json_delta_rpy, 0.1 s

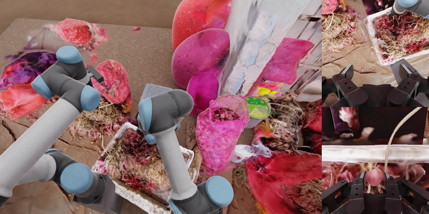R 403 75 393, 0 0 -100, -37 -93 0, 30. L 330 309 904, 2 1 -100, -67 -75 -2, 85. Camera -171 -45 1630, 57 2 -82, 8 -100 3

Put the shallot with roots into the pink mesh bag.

{"right": {"position": {"x": -0.1, "y": -0.1, "z": 9.6}, "grip": 0.01}}
